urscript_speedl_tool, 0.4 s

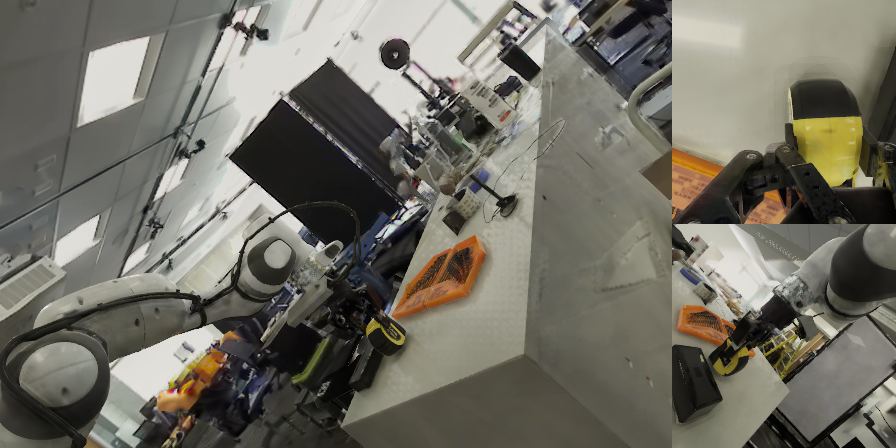R -185 281 863, 1 100 0, -89 1 46, 44. Camera 345, -9 7 99, 66 75 0

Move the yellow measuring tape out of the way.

speedl(in_tool([0.000, 0.000, 0.000, 0.00, 0.00, 0.00]), a=5)
rq_move(242)
